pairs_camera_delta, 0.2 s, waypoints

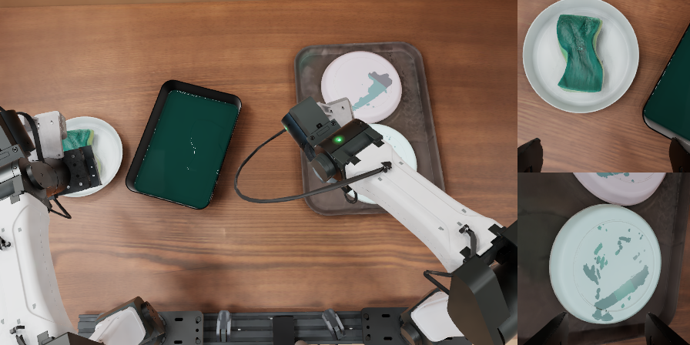R 176 -34 819, 37 -12 92, 88 -26 -39, 48. L -330 -6 779, -8 -12 99, 97 -22 5, 79. Camera 920, -2 -30 -95

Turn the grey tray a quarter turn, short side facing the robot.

R: position x=+38 y=-10 z=-27 rotation rx=-1.8 ry=-2.5 rz=-13.0 grip=+1 | L: position x=+0 y=+0 z=+0 rotation rx=-0.4 ry=+0.4 rz=+0.4 grip=+1
